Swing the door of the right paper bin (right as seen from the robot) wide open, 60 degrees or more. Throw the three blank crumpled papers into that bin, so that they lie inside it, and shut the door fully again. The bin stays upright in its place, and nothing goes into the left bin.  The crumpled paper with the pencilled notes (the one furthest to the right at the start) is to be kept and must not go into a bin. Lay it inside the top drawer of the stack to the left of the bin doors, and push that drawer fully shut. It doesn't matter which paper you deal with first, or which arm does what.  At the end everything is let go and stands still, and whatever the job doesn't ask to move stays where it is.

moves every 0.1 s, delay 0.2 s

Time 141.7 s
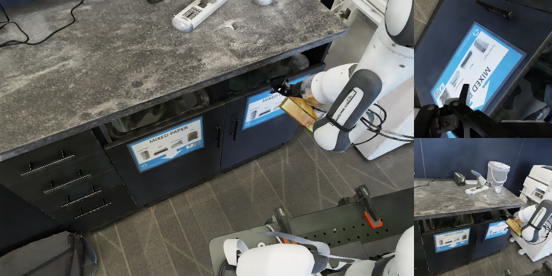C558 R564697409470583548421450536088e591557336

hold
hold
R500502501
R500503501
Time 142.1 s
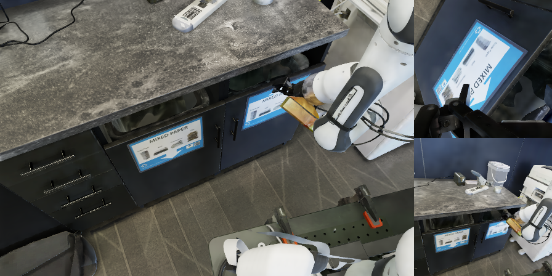C558 R565695408471583548420451536088e590554335

R500503501
R500502501
R500502501
R500502501
R500502501
R500502501
R500502501
R500502502
R499502502
R499502502
R499501502
R499501502
R499501502
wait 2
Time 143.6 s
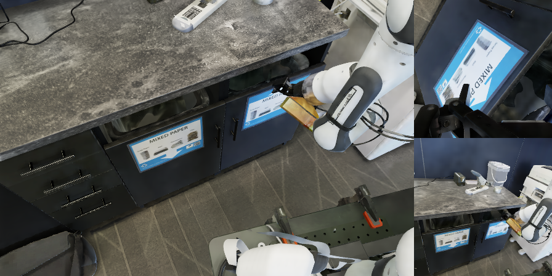C558 R565696408472583548420452536088e590555335

hold
hold
hold
hold
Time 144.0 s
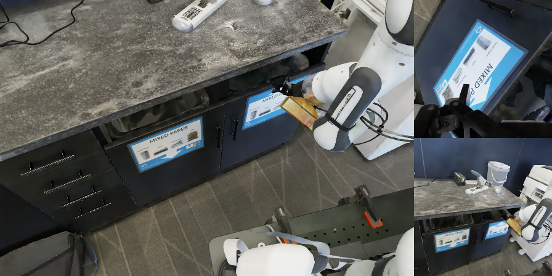C558 R565696408472583548420452536088e590555335

hold
hold
hold
hold
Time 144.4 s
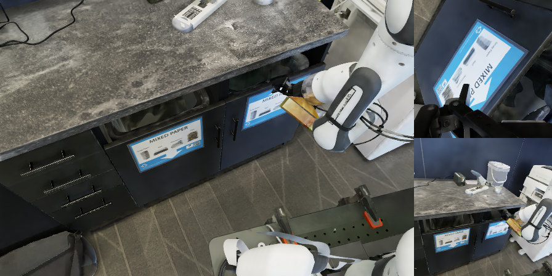C558 R565696408472583548420452536088e590555335

done
